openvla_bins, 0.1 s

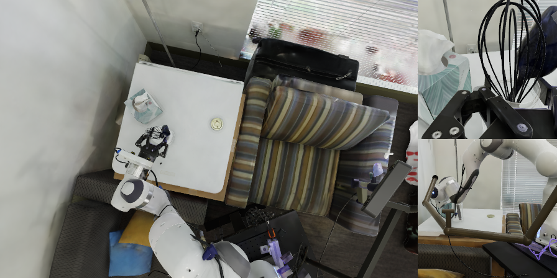R -221 -27 896, 37 -86 36, 92 38 -3, 61. Camera 1056, 0 -6 -100

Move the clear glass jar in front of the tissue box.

128 128 128 128 128 129 79
